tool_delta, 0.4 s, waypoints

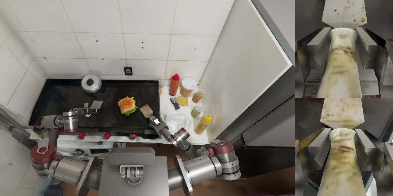R 51 1148 556, -32 60 73, 83 -19 52, 31. L -403 1071 588, 1 85 53, 100 0 -2, 31. Camera 1383, 1 84 55, 100 -1 0

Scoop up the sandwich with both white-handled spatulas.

R534522545492500485469 L481491474467499538469
